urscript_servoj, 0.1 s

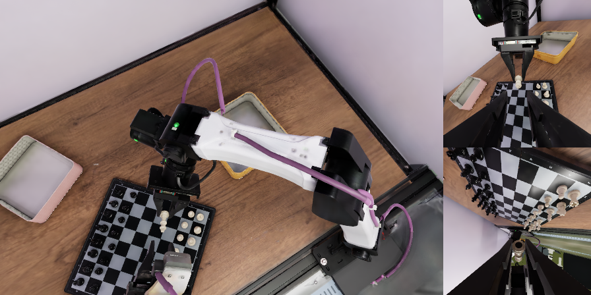R joints 36 123 106 -69 -43 69, 277 44 137, -36 58 -73, -58 -75 -31, 18. L joints -64 53 31 -9 -32 5, 209 78 186, 80 -42 -44, -58 -73 -35, 29. Camera 152 -9 750, 29 -19 -94, -52 -86 2
servoj([0.6362, 2.1407, 1.8582, -1.2063, -0.7520, 1.2088]) # right
rq_move(200) # right
servoj([-1.1257, 0.9208, 0.5400, -0.1652, -0.5580, 0.0834]) # left
rq_move(169) # left

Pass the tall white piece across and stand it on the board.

servoj([0.6432, 2.1105, 1.8547, -1.1997, -0.7769, 1.2065]) # right
rq_move(218) # right
rq_move(166) # left
